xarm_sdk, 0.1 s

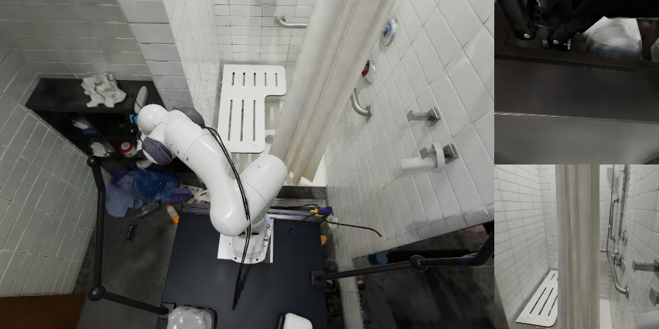R 612 561 348, 94 17 -29, -17 99 2, 79. Camera -223 -5 1390, 46 3 -89, 6 -100 0
arm.set_servo_cartesian([611.5, 561.2, 348.1, 176.8, 72.8, -173.3])
arm.set_gripper_position(769)

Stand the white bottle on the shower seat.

arm.set_servo_cartesian([614.4, 567.7, 338.8, 180.3, 73.2, -169.6])
arm.set_gripper_position(770)
